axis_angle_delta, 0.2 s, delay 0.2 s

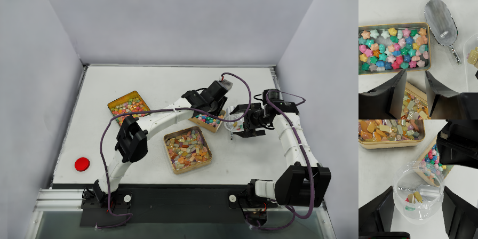R 274 -233 173, 35 31 -88, 90 14 40, 73. L 345 -150 154, 54 -42 -73, -58 -81 4, 27. Camera -175 10 943, 52 -1 -86, 0 -100 1

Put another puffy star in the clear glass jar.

right position: 0.0 0.0 0.0; rotation: 0.38 -0.20 -0.90 0.2; gripper: 3.2
left position: 4.9 0.0 -7.4; rotation: 0.44 0.65 0.62 7.5; gripper: 2.7
